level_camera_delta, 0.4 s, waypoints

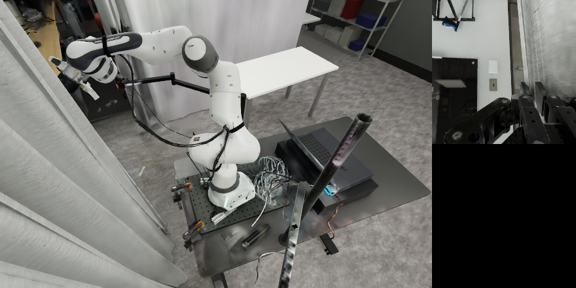R -669 536 655, -62 53 -58, 67 -3 -74, 12. Camera 957, 0 74 67, 100 0 0

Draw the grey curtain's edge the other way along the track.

R472497573507512497489
